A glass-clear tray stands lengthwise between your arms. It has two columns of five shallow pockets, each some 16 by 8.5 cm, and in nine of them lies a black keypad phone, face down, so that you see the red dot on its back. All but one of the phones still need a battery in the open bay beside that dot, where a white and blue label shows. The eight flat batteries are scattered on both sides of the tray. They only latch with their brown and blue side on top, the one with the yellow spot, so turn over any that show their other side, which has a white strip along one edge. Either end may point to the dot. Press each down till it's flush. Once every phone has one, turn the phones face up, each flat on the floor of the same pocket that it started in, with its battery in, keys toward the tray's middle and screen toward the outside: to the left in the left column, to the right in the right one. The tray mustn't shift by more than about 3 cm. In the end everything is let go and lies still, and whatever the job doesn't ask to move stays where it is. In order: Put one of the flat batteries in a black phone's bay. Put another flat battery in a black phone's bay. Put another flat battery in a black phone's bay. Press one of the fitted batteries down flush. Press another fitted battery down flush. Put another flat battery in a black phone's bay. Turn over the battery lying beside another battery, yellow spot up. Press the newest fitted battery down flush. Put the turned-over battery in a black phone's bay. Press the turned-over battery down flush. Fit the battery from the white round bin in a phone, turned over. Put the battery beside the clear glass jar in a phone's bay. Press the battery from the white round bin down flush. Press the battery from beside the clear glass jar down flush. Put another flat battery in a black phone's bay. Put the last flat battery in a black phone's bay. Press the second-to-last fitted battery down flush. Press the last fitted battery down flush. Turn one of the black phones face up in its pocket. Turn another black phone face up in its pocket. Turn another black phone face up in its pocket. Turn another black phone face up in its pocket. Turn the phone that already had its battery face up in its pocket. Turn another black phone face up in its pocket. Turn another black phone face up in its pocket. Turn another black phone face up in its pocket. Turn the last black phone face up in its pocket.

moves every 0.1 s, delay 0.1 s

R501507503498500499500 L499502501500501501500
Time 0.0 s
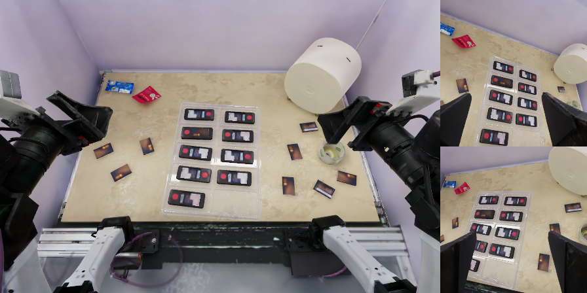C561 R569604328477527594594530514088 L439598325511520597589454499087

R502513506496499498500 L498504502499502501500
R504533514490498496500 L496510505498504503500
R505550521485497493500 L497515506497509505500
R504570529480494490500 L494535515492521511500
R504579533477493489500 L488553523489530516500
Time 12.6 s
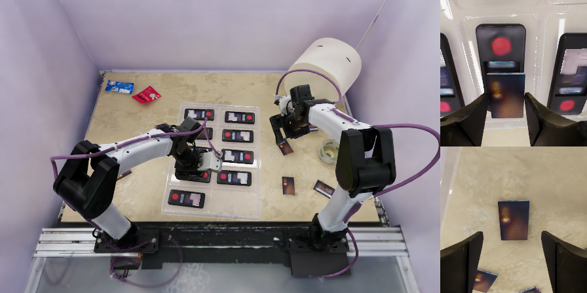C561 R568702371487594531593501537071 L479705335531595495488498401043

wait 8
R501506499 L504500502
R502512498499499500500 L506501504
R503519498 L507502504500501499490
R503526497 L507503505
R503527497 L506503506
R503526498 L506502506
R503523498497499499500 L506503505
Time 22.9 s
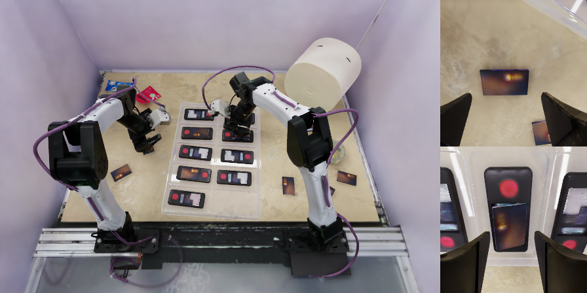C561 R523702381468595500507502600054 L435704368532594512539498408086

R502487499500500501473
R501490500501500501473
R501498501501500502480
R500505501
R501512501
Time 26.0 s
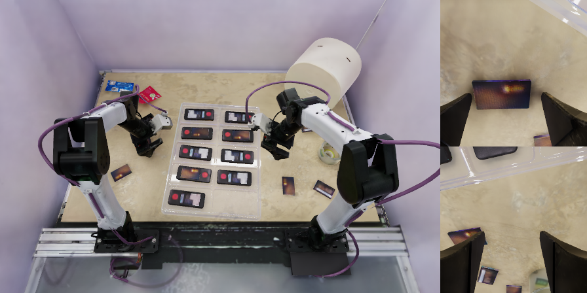C561 R564695350471595507536504593070 L435712367532594510539497408086

R562497458504512502500 L499504505502501500494
R561499456504511502500 L499505504501501500488
R560501455504510503500 L499506502501501500492
R554504455502508503500 L499507501500501500476
R548507457501505503500 L500507498499501500481
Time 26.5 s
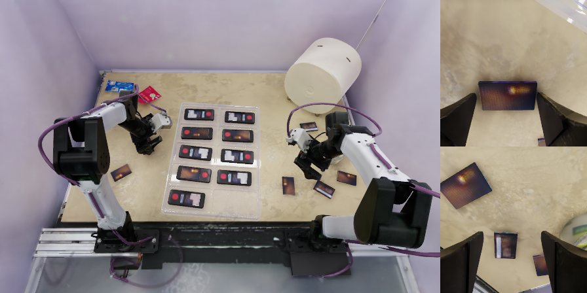C561 R591698333475595519558499582070 L435712369532594513539499408069

R531509466500501503500 L501498497498501500486
R517511474500498503500 L500488497499501500487
R503510485501495503500 L506471496499497500487
R496508494502494503500 L513454496499494500490
R495504499502495503500 L531442495500484500490
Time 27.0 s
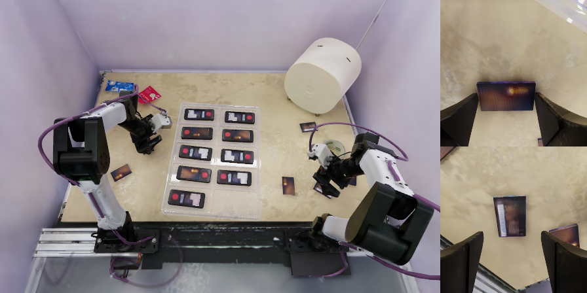C561 R599703325474595517559502580070 L435711367532594510541495409069

R496502501503497503500 L546433498502474501490
R496500501502498503500 L565445496504463502490
R495500499501499503500 L573462493503453502490
R495498499501499503500 L575480492502444502490
R494498498500499503500 L575490494502439502490
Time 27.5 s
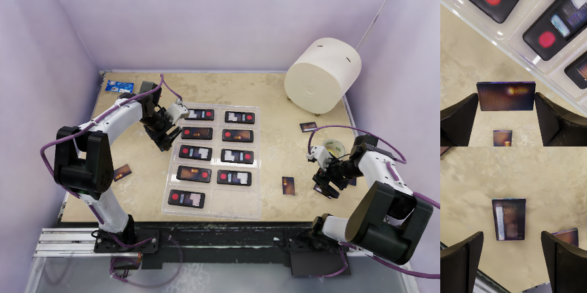C561 R599704325475595518558500581070 L461697363526595518567496426069

R494498498500499503500 L568497497503439502490
R494497498500499503500 L563502501505441502490
R494497498500499503500 L547505510506451501490
R495498498 L533504514508460501490
R497498498 L517501517509472500490
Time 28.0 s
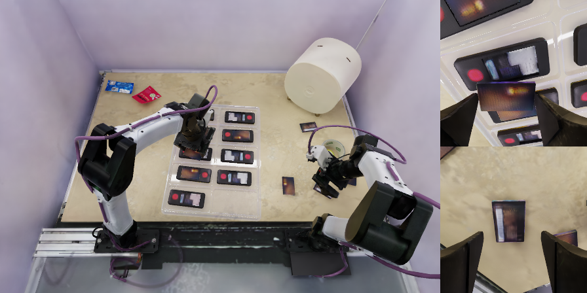C561 R598704326473594519558500582070 L485703356509597523596498470069

R498498497 L507499520510481500490
R499498498 L505496520510489500490
R500498499 L503496518509493500490
L502496514508495501490
L501495512507496501490
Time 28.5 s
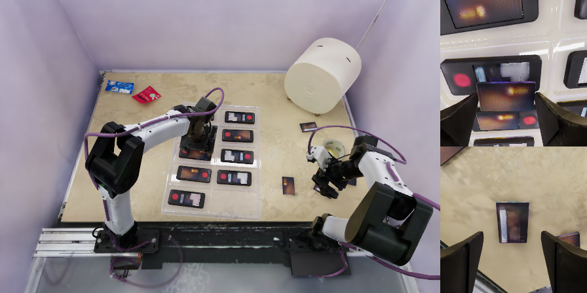C561 R597704325472594518557501582070 L487704358507596527599497484069

L500495510506497502490
L499496509505497502490
L498496509505497502490
R502499501 L499496508505497502490
R502499501 L499496507504498502490
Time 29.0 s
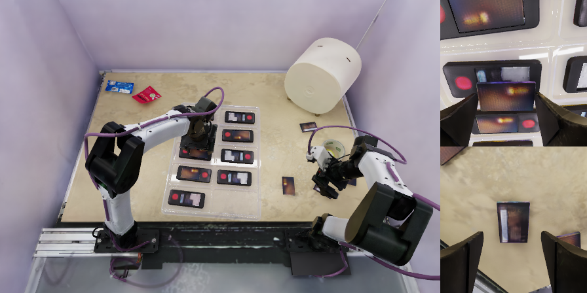C561 R597704325472594518557501582070 L486704360505595530599499486069

L500496505503499501490
L501497503
L502497502
L503497501
L503497501
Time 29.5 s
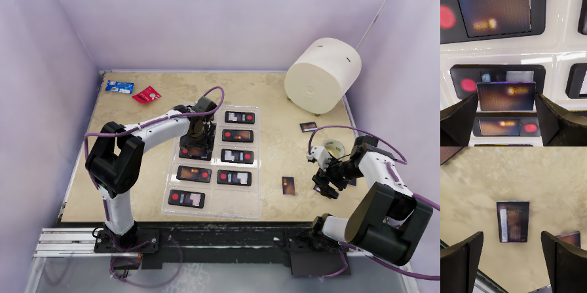C561 R598704325472594519557501582070 L486704361503595532599501487069

L503498500
L502498501
L502497501
L502497501
L502498501
L501498501
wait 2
R501506499 L500501501
R503511499 L500503502
R503517499 L500506503
R502523498 L500509503499501500490
